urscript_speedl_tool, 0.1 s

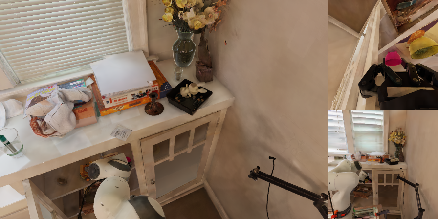R -223 1101 625, 23 79 57, -93 0 37, 59. Camera 749, 0 72 69, 100 0 0

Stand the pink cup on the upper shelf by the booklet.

speedl(in_tool([0.000, 0.000, 0.000, 0.00, 0.00, 0.00]), a=5)
rq_move(200)
